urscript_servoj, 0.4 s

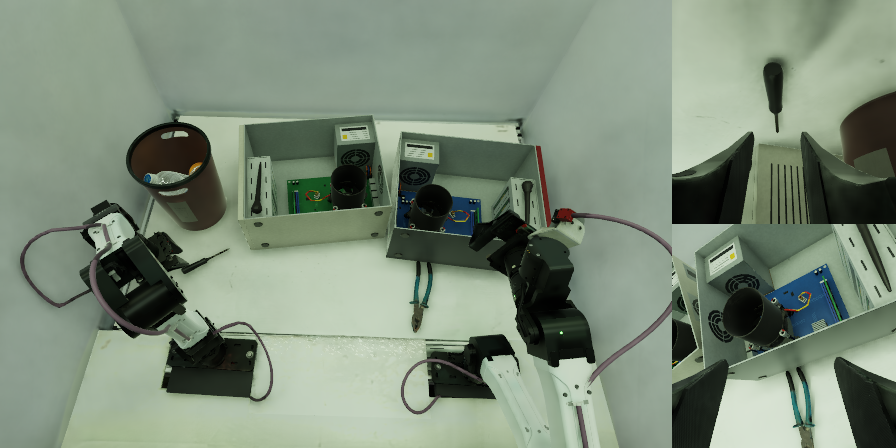R joints 9 29 50 -45 14 34, 209 -293 282, 92 -11 -38, -28 -86 -43, 88. L joints 44 85 52 -57 8 -81, 211 424 73, 10 -10 -99, 82 57 2, 37. Camera -170 11 990, 48 3 -88, 6 -100 0
servoj([0.1527, 0.5025, 0.8740, -0.7842, 0.2503, 0.6000]) # right
rq_move(0) # right
servoj([0.7616, 1.4869, 0.9124, -0.9929, 0.1443, -1.4188]) # left
rq_move(147) # left

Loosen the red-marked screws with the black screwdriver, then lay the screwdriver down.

servoj([0.7523, 1.4993, 0.9120, -0.9961, 0.1518, -1.4172]) # left
rq_move(145) # left
